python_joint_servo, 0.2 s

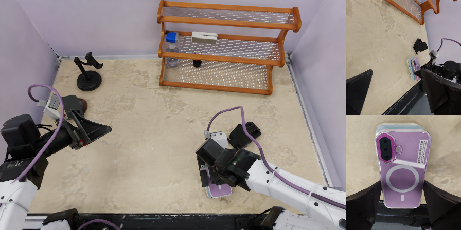R joints 47 75 40 -41 13 36, 162 -153 52, 32 3 -95, 17 -99 2, 75. L joints 12 53 37 -16 50 -30, 267 213 212, 68 -65 -35, -17 -60 78, 92. Camera -2 -17 802, 48 2 -88, 0 -100 -2
right.servo_j([0.823, 1.313, 0.705, -0.707, 0.225, 0.621])
right.gripper.move(0.075)
left.servo_j([0.208, 0.928, 0.642, -0.272, 0.877, -0.525])
left.gripper.move(0.092)

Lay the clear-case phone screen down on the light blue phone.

right.servo_j([0.823, 1.315, 0.702, -0.693, 0.223, 0.619])
right.gripper.move(0.050)
left.servo_j([0.208, 0.930, 0.642, -0.270, 0.879, -0.527])
